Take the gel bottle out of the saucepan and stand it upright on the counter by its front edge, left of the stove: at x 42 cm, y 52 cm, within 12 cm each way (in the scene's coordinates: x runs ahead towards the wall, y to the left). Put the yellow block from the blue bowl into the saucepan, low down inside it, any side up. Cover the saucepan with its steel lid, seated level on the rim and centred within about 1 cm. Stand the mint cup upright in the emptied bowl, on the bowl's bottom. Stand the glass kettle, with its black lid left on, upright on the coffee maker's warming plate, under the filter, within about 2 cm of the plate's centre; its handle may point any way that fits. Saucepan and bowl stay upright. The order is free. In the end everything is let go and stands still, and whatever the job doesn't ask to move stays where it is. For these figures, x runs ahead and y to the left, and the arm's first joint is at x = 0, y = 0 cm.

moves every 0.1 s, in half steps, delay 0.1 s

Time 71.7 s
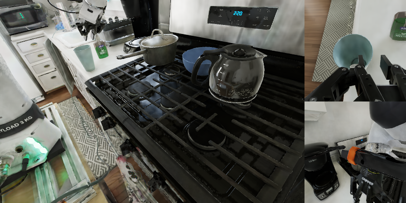C538 R409552453444572540570516569033e401433343

R498514504508508495500
R500516506508508495500
R503518508506508496500
R501520508505508494500
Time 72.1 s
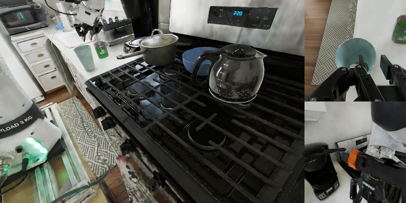C538 R406553454444571542571515569033e400433343

R505520508505508494500
R509518507505506494500
R512518505503506494500
R516516505503506494500
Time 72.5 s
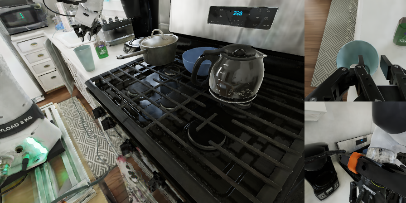C538 R404553454444571543571515569033e400433343

R516516505503506494500
R516516505503506494500
R514514503502506496500
R508510501
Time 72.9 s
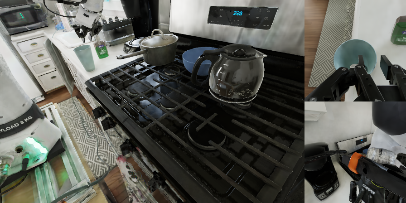C538 R406555455446571545573513568033e400433343

R504506502
hold
hold
hold
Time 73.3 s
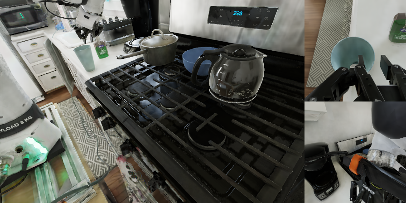C538 R407556455447572545573512567033e400433344

hold
R495516510
R492530519
R490536521
R488538525
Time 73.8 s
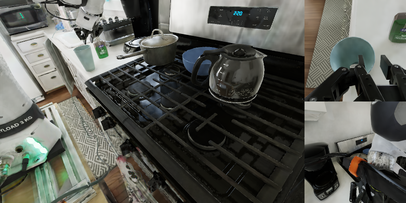C538 R406558455447572546574512567033e401434346

R490534529
R493528531
R493522531
R494518529
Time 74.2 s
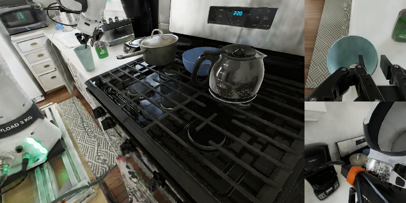C538 R404563457447572545574512567033e403435350

R496516526
R496514524
R496514524
R496512522
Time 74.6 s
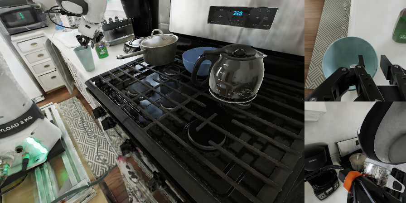C538 R403566459447572545573512567033e404436353

R498508520
R499504516
R501502516
R501500514
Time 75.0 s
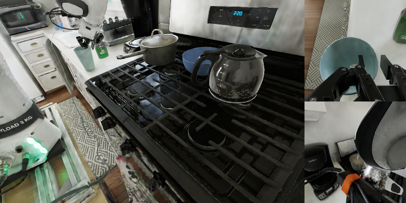C538 R402567460447572545573513567033e405437354

R501498514
R501498512
R501498512
R501500508
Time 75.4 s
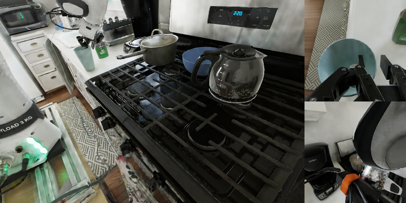C538 R402567461447572545573512567033e405437355

R502500504
hold
hold
hold
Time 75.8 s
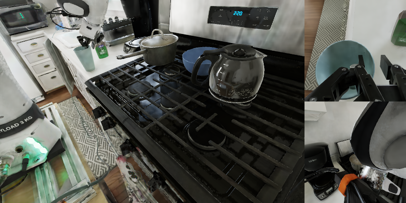C538 R402567462447571545573512567033e405437355

hold
R502500498500500500468
R502500498500500500468
R502500498500500500470
R502500498500500500479
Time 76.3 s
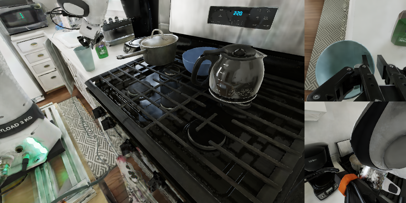C538 R402567462447571545573512567012e405437355

R500500498500500500488
R500500498500500500492
R498500498500500500492
R498500498500500500492
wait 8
R506482496
R511462493
R537444485500502500492
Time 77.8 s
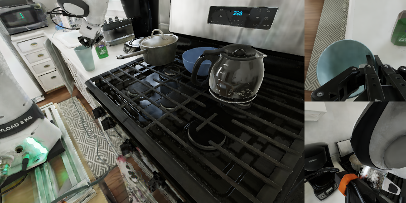C538 R403566462447571546574512567008e405437354

R560426475500504502492
R575422464498506504492
R581426455498506504492
R580434449496506504492
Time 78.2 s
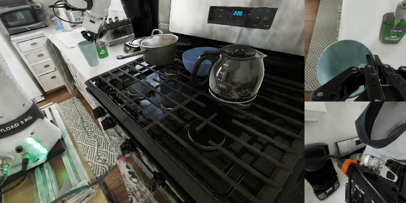C538 R414558461450571549576509564009e404435350

R552450455496504504492
R551454458495504506492
R552454455495504506492
R564452452495504506492
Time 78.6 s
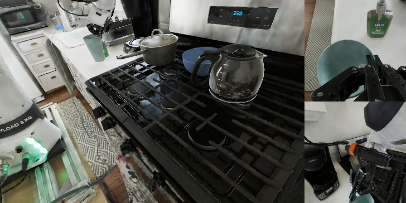C538 R424552457451570552578509561009e404434345

R551458460494504504492
R555454461494504504492
R559452461494504504492
R567448458494506504492
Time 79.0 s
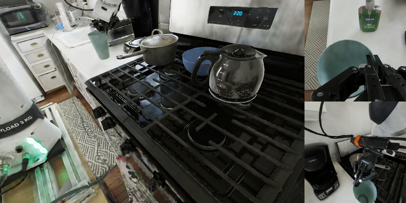C538 R435547452453570554581509558009e404433341

R555454465494504504492
R559452465494504504492
R561452463494504504492
R571450460494506504492
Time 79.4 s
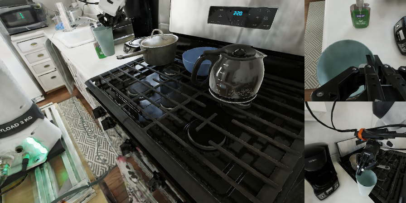C538 R444543448455570555583509556009e404433339

R557458465495504506492
R559456463493504507492
R563456461492506505492
R573452458492506505492
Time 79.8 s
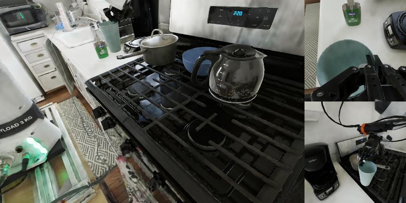C538 R454538444457570557585509552009e405433337

R557458463492504505492
R559458461492504505492
R563460461492506505492
R573458456490506505492
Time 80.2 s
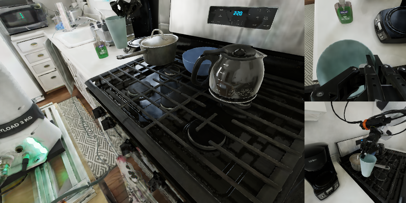C538 R464533440459570559587509549009e406433336

R557464461490506505492
R563466461490506505492
R567468460490506505492
R577468455490506505492
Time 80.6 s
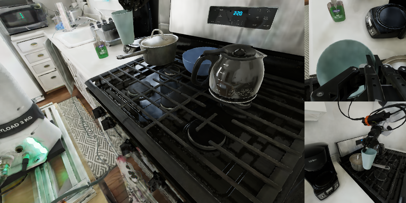C538 R475527435463570561589509544008e407433335

R563476463491504507492
R569480462491504507492
R575484462491506507492
R585482459490506505492
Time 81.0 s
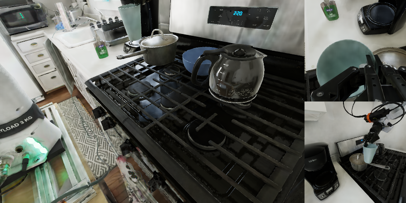C538 R483524431465570562591508541008e409433335

R569486464491504507492
R571488462489504507492
R577492459489504507492
R587492457489506507492
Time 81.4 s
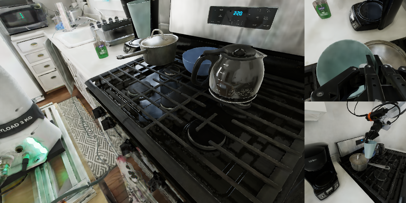C538 R494521427468570563592508538009e413434336

R571494462491504507492
R575502462491504507492
R579506459491504507492
R587510457491506507492
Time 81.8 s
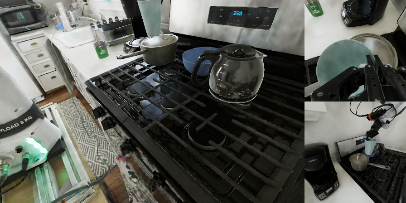C538 R505520422471571565594508534009e418436338

R571510462491504507492
R573516462491504507492
R577520463493502507492
R585524461493504507492
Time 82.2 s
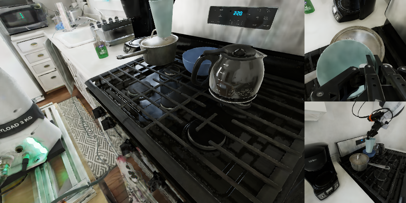C538 R516522418474571565595508529009e424438340

R569522466493502507492
R571530466495502506492
R574534468497502506492
R581540465499502506492
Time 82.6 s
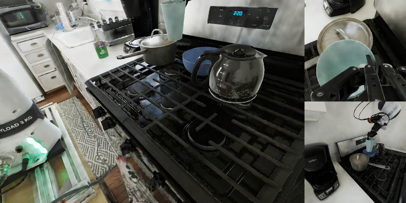C538 R526526414476573564596509526009e431442342

R566532472499500506492
R568540472501500508492
R570544474501500508492
R576552472500500506492
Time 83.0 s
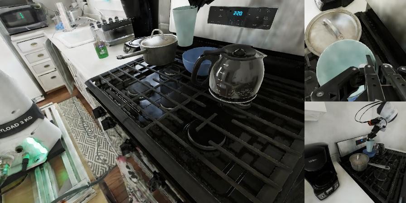C538 R537533410477573565597510523009e439448344

R562542475500500506492
R560550477500500506492
R558556477500500506492
R556558477502500506492
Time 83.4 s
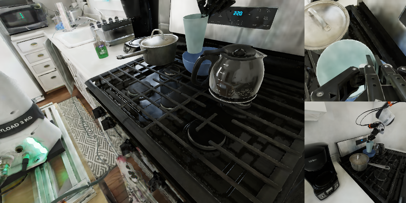C538 R544539407479573565597510521009e446453345

R543544480502498506492
R533544483500498506492
R523540488500498506492
R519538490500498506492
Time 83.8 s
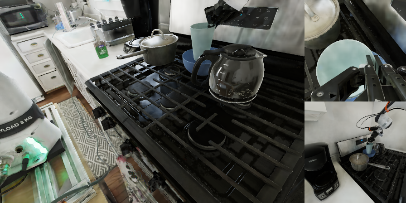C538 R549547406479572566597510520009e451458346

R513536491502498506492
R511534491
R511528489
R509518491
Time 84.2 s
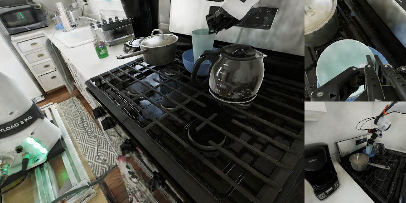C538 R550552405478572566597511521009e453461347

R509516491
R509516493
R509518493
R509522491
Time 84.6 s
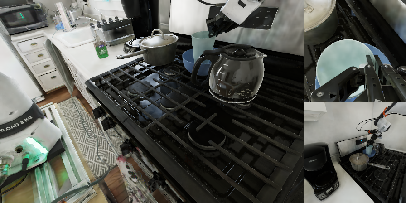C538 R550554405477572566597511521009e454462347

R509518491
R509512491
R511508493
R511504493
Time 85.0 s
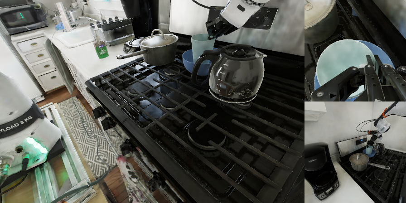C538 R550556405477572566597512522009e455463347

R511504493
R511504493
R509504493
R506504496
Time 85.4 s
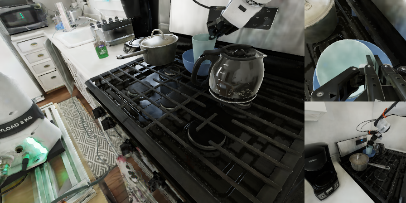C538 R551556405477571566597511521009e455463347

hold
hold
R494502500
R494502500
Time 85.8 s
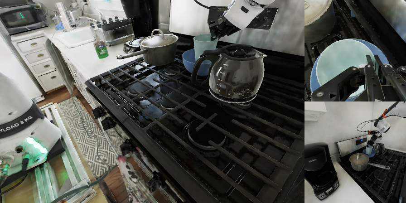C538 R552556404477571567597511521009e456464346

R494502499
R494502499
R494502499
R494502499
R496500496
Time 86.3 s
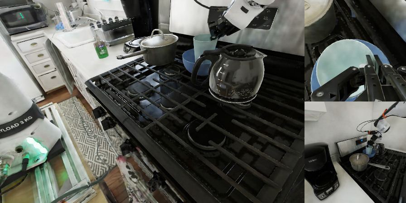C538 R552556405477571567597512521009e456464346

R498500496
R498500496
hold
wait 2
R500500498498500498540
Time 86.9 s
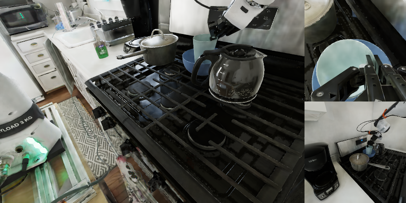C538 R551556405476571566597512521009e456464346

R500500498498500498540
R500500500500500498540
R500498502500500500531
R500498502500502500523
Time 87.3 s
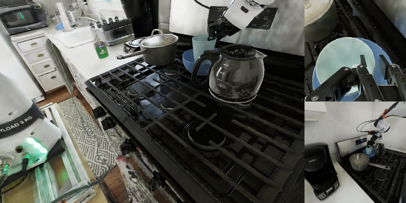C538 R551557404476572566597513522040e456464346

R500498502500502500515
R500498502500500500506
hold
hold
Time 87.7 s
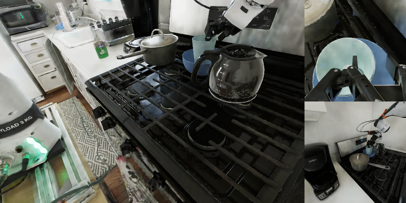C538 R551557404476572565597513522050e456464346

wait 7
R505472490
R506446479
R501432470496496496500
R495428464492492497500
R483446463483486493500
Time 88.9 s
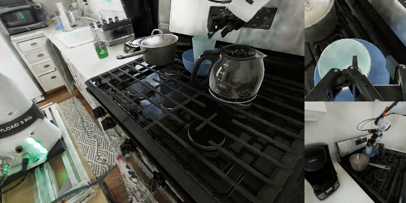C538 R553549401477573564597511522050e455462346

R475464464477480490500
R465484465471474486500
R459494467466470483500
R453500466466466479500
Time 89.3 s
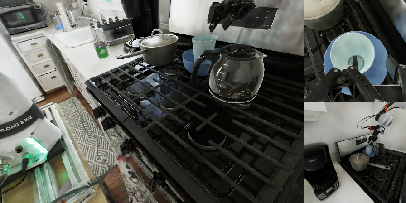C538 R550544395476584548594508532050e450457346

R451504464468464477500
R452506460468464473500
R452506456469464470500
R450504456471464468500
